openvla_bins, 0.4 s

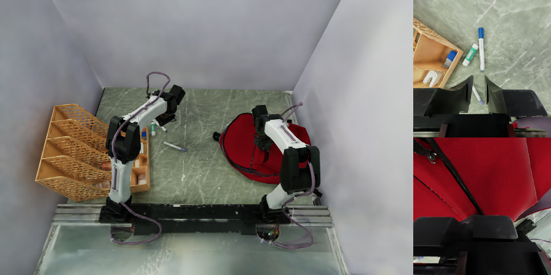R 271 56 996, 38 33 86, 65 56 -51, 0. L -220 -77 1055, -46 9 88, 71 -55 43, 28. Camera 960, 3 -52 -85

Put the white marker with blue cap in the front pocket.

128 128 128 128 128 128 0 129 126 126 129 129 128 87
